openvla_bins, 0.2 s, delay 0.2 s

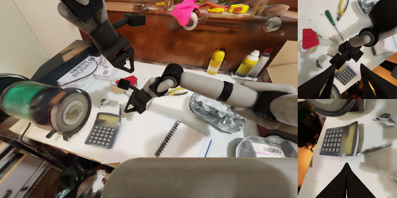R -96 50 527, -71 58 41, 7 -52 85, 0. L -69 -104 378, 34 45 82, 58 59 -57, 50. Base. Camera 517, 0 -70 -72

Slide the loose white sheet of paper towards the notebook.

128 133 126 149 116 113 0 128 128 128 128 128 128 140 128 128 128
